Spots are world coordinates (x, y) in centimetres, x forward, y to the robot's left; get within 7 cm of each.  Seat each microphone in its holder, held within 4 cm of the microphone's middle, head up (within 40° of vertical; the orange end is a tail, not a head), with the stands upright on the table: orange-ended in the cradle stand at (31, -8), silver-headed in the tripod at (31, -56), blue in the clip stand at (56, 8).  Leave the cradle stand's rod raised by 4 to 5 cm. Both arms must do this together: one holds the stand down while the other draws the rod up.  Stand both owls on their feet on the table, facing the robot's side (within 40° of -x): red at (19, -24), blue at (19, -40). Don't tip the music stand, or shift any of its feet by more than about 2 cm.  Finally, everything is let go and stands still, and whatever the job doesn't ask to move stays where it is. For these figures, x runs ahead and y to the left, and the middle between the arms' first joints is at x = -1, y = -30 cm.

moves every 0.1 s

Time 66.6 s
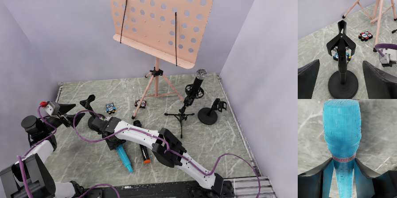C556 R454723330484597520585503552033 L412678360565501576576500435072

R501456516505500505490
R500455528508499508490
R499456537510499510490
R496454542512498512490
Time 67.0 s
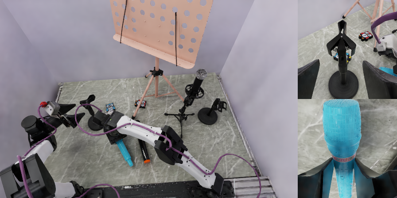C556 R455720338481596523585504552033 L412678361565501576576500435072

R492454533512498512490
R486449534514497514490
R483446535516496515490
R481440541518495517490
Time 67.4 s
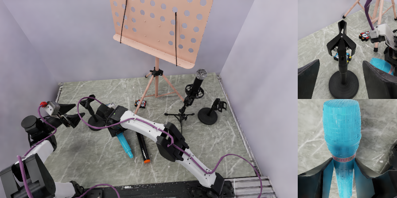C556 R454717347475592529584506554033 L412678361565501576576501435072

R483442536517496516490
R485439539518496516490 L504501504
R485435539519496517490 L508501508499501499500
R484430541521496518490 L510501512
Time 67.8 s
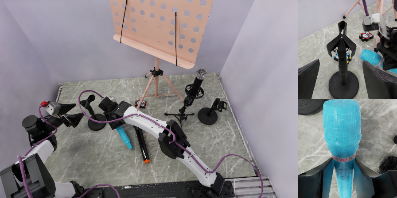C556 R452714358466587537582507557033 L413678361565501576576501435072

R485433531518497517490 L509501510
R486429532519497518490 L507500513
R487427532521496518490 L507500516
R489431530520496517490 L508499517
